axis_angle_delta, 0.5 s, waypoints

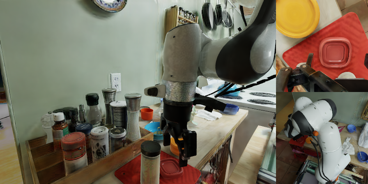R 252 452 49, 0 1 -100, -89 46 0, 88. Camera 63 758 303, 74 -65 -19, -66 -75 1

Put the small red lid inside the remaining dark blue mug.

position: 0.5 0.6 -3.6; rotation: -0.83 -0.54 0.13 0.6; gripper: 8.7
